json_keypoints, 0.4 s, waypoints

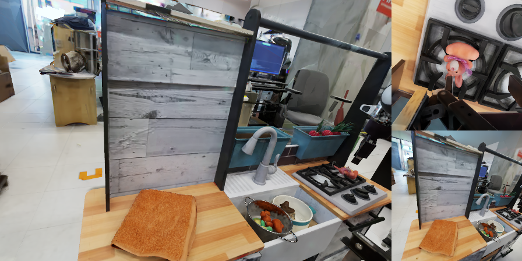R 620 -382 224, 12 -1 -99, -43 90 -6, 72. Camera 261 481 514, 84 -38 -38, -35 -92 15
{"arm": {"points": [606.0, -380.4, 343.7, 639.5, -423.8, 227.4, 600.1, -340.4, 221.6]}}

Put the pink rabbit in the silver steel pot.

{"arm": {"points": [612.1, -408.2, 339.7, 646.1, -449.5, 222.7, 608.3, -365.2, 218.6]}}
